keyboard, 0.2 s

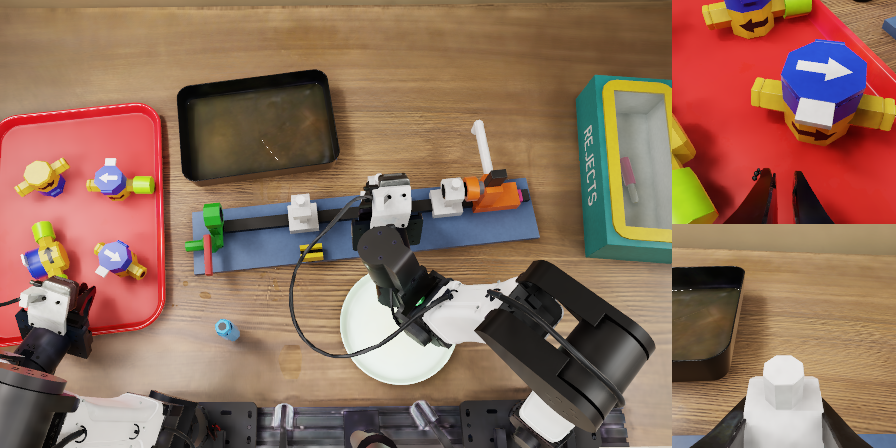R 67 814 325, -9 33 94, 100 -1 10, 29. L -387 864 171, 21 51 83, 97 2 -26, 9. Camera 906, 0 95 31, 100 0 0

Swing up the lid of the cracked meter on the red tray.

R> f2 s1 x11 L> d1 x1
